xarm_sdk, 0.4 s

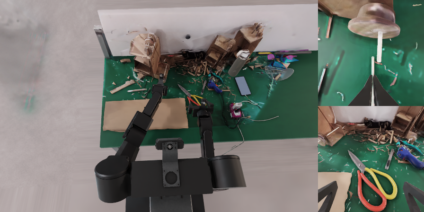R 440 -223 117, 92 1 -38, 2 -100 2, 100. L 589 6 20, 46 -10 -88, -20 -98 0, 2. Camera -40 44 1130, 42 -2 -91, -4 -100 0
right.set_servo_cartesian([439.8, -223.2, 117.2, 176.7, -67.4, 4.1])
right.set_gripper_position(846)
left.set_servo_cartesian([589.1, 5.9, 19.9, 179.9, -28.2, -11.7])
left.set_gripper_position(18)

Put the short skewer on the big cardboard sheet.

right.set_gripper_position(844)
left.set_servo_cartesian([573.5, 3.4, 58.8, 179.9, -30.1, -12.3])
left.set_gripper_position(0)
